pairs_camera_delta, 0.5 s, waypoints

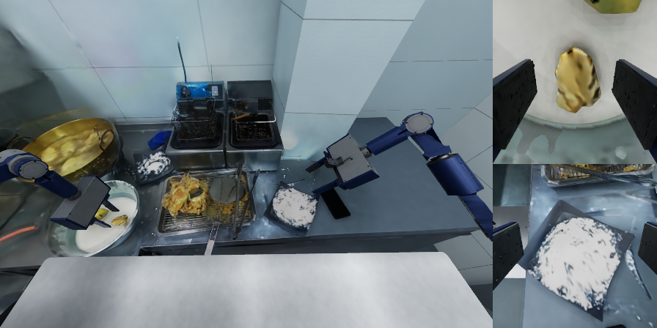R 241 57 597, -61 52 60, -1 -76 65, 86. L -526 207 647, 1 64 77, 0 -77 64, 56. Base. Head 0 50. Camera 713, 0 -64 -77

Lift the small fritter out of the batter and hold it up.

L: position x=+1 y=+7 z=+11 grip=-1 | base forward=+0 left=+0 turn_left=+0.0 | head pan=+0.0 tilt=-0.1
